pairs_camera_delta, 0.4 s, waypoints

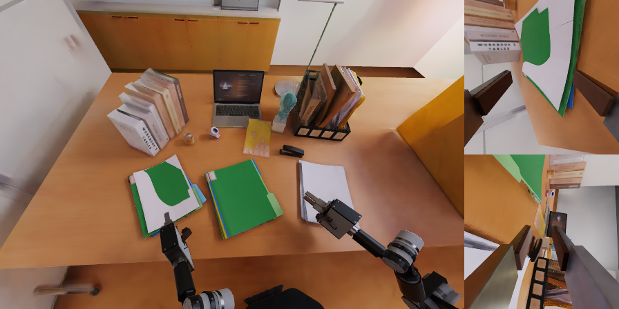R 306 170 667, -61 -52 60, -10 -70 -71, 25. L -225 253 612, -45 -35 82, 21 85 48, 73. Base. Camera 745, 4 -55 -83

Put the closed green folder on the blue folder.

R: position x=+0 y=+0 z=+0 rotation rx=+0.1 ry=+0.0 rz=+0.0 grip=-1 | L: position x=+3 y=-6 z=-9 rotation rx=-0.6 ry=+0.1 rz=-0.3 grip=+1 | base forward=+0 left=+0 turn_left=+0.0
